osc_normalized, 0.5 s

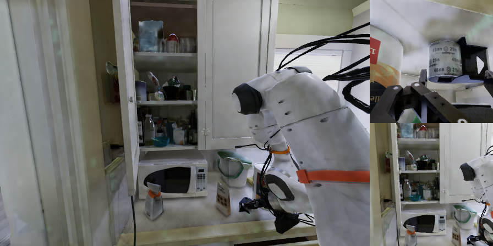R 352 -271 56, 75 -12 -65, 17 98 1, 73. Camera 14 369 593, 85 -51 -11, -52 -86 -1

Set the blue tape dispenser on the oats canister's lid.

[0.063, 0.003, -0.072, -0.003, -0.125, 0.023, -0.75]
